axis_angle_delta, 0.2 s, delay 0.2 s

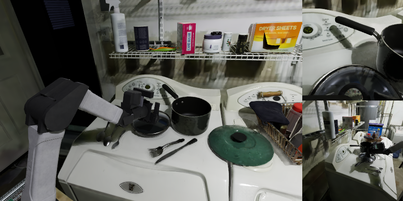R 552 -29 65, 93 -5 -36, -6 -100 -2, 74. Camera -14 -373 542, 74 44 -50, 49 -87 -5

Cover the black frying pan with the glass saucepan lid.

position: -2.9 0.3 3.3; rotation: -0.34 -0.90 0.28 1.5; gripper: 7.4
